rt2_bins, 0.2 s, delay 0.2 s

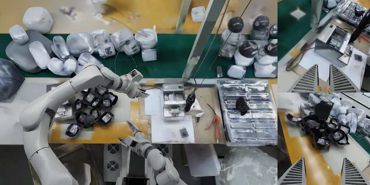R 338 87 110, 56 59 -59, 83 -46 33, 97. L 531 -26 211, 17 -56 -81, -82 -54 20, 29. Camera 73 -6 1263, 40 2 -92, 5 -100 0

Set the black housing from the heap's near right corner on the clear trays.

0 128 140 128 128 126 132 48 128 128 128 128 128 128 190
